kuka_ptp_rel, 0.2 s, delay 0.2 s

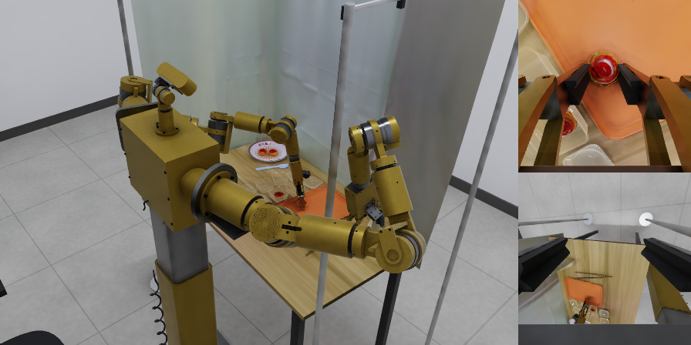R joints 48 15 13 -114 116 129 152, 280 -526 336, 28 2 -96, -96 0 -28, 91. L joints 11 114 -19 -23 -59 82 -31, 505 10 26, 16 -9 -98, -51 -86 -1, 37. Camera -593 -1208 1284, 48 67 -56, 81 -59 0

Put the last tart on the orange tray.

L: PTP_REL {A1 -0.62, A2 -0.56, A3 -0.34, A4 -1.50, A5 -0.11, A6 1.22, A7 -0.62}
L: GRIP(46.6)
